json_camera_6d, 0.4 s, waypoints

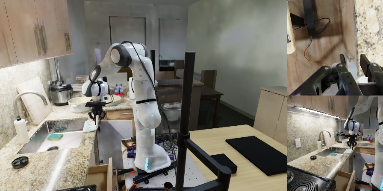R -348 210 1225, 0 99 12, -100 1 -9, 29. Camera 673, 0 -96 -29
{"arm": {"position": [-0.348, 0.210, 1.225], "rotation": [0.094, 0.124, -0.988, -0.996, 0.013, -0.093], "gripper": 0.029}}

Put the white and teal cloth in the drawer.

{"arm": {"position": [-0.417, 0.173, 1.351], "rotation": [0.695, 0.152, -0.703, -0.718, 0.201, -0.666], "gripper": 0.034}}
